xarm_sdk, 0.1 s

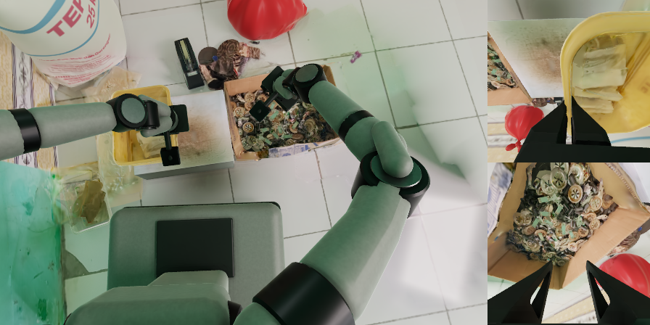R 494 -255 183, 15 -4 -99, 73 68 9, 55. L 411 49 226, 22 8 -97, -8 99 6, 3. Camera 154 -117 985, 18 -3 -98, -5 -100 2
right.set_servo_cartesian([494.0, -255.4, 183.3, 175.0, 7.3, 132.3])
right.set_gripper_position(520)
left.set_servo_cartesian([411.1, 49.0, 226.0, 176.5, 13.0, -176.0])
left.set_gripper_position(28)

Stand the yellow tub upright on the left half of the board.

right.set_servo_cartesian([494.2, -255.3, 183.5, 175.0, 7.3, 132.3])
right.set_gripper_position(526)
left.set_servo_cartesian([420.7, 56.7, 229.2, 176.0, 14.1, -175.0])
left.set_gripper_position(0)
